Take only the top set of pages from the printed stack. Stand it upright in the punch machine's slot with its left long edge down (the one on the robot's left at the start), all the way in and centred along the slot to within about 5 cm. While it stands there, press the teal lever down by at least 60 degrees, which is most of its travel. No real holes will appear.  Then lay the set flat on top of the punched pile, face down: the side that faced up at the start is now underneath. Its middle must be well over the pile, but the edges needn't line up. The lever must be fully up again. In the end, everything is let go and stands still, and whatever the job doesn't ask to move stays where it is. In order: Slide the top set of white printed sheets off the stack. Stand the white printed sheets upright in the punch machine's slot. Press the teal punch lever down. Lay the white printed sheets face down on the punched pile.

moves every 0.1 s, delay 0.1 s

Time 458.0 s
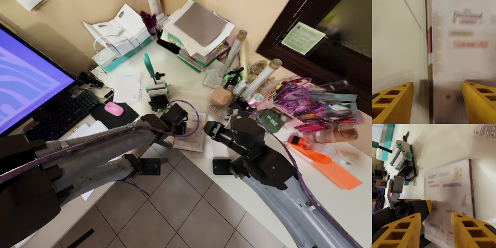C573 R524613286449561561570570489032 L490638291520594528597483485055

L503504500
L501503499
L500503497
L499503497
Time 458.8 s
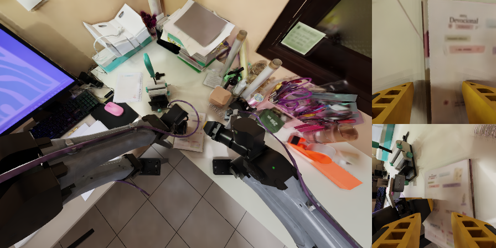C573 R524613286449561561570570489032 L491638292522593529597483484055

L498503497
L499503497
L499503497
L499503497
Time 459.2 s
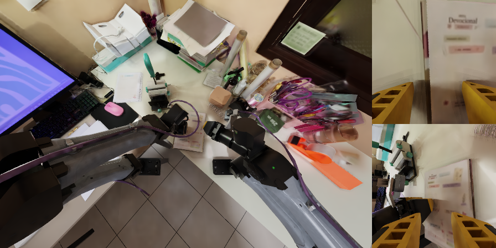C573 R524613286449561561570570489032 L491638292522593529597482483055

L498503497
L495503497
L492503497
L490503497
L487503497
L484503497
L483502497
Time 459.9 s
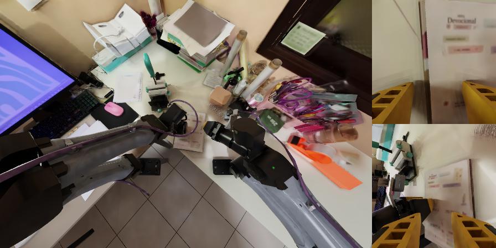C573 R524613286449561561570570489032 L491638292526592528596479482055

L483502497499499504500
L480501497499498505500
L478501497499498506500
L478501497500498506500
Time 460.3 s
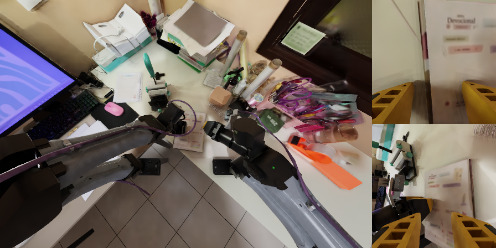C573 R524613286449561561570570489032 L490638293528592528595477480055

L480501496500497506500
L482501496499497506500
L484501497499497506500
L484501497499497506500
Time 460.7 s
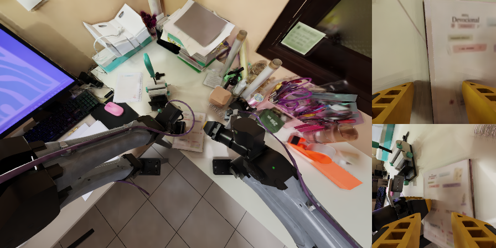C573 R524613286449561561570570489032 L489638292527592528595478480055

L484501497499497506500
L484501497499497506500
L487501497499498505500
L491501497499499504500
L494502498
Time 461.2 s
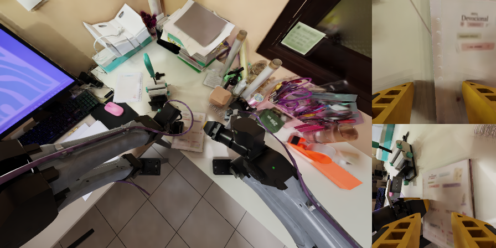C573 R524613286449561561570570489032 L486638292524593528596481482055

L496502498
L498502498
L498502498
L498502498
L499502499
L499502499
L499501499
L499501499
L499501499
L499501499
L499501499
hold
L499495500
L499489501499500501500
L495487501494500505500
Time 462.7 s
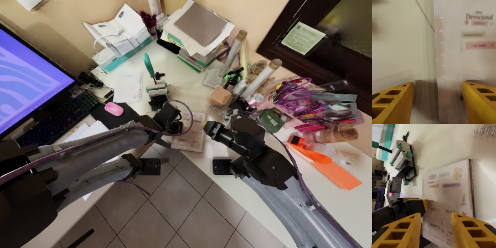C573 R524613286449561561570570489032 L484638291521594527597483483055

L493486503489501508500
L494487506487501508500
L499488509488502506500
L504488509490503503500
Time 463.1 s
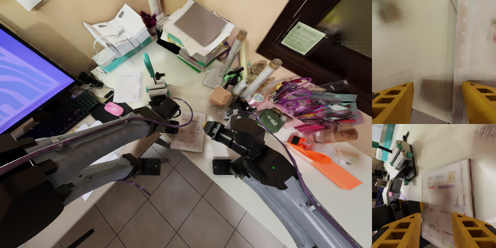C573 R524613286449561561570570489032 L477637290507599512599495486055

L510488511495503499500
L513487513497502497500
L514487517498502497500
L515487521497501497500
